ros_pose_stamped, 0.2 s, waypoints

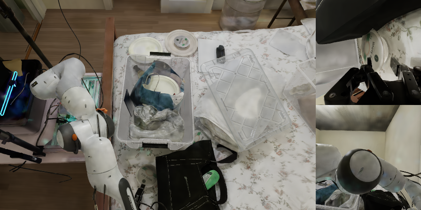R 359 -467 63, 28 78 -56, -18 -53 -83, 43. Camera 442 -548 1196, 1 45 -89, 100 -4 0
pose: {position: {x: 0.3586, y: -0.4671, z: 0.0635}, orientation: {x: -0.870, y: 0.148, z: -0.083, w: 0.463}}
gripper: {position: 0.0427}

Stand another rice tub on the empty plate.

pose: {position: {x: 0.3637, y: -0.4513, z: 0.0450}, orientation: {x: -0.875, y: 0.156, z: -0.082, w: 0.451}}
gripper: {position: 0.0419}
